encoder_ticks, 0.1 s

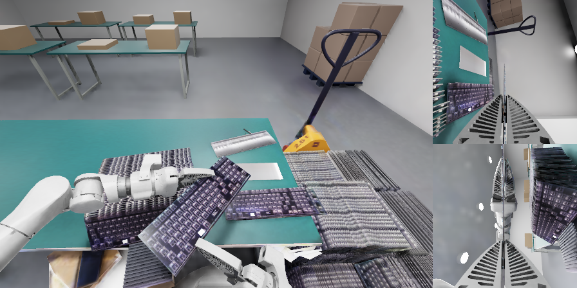R joints -86 -46 -32 -109 95 -15 52, 218 60 200, 45 85 27, 8 26 -96, 3. L joints 63 49 1 -107 -116 56 -6, 430 45 212, 35 -91 -22, -8 -26 96, 6. Base. Camera 59 23 675, 75 0 -66, 1 -100 0
1068,1523,1681,807,3128,1873,2637,3,2762,2609,2059,835,726,2686,1975,6,0,0,2048

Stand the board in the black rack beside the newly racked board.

1068,1524,1681,807,3128,1873,2637,27,2762,2609,2059,835,726,2686,1975,0,0,0,2048
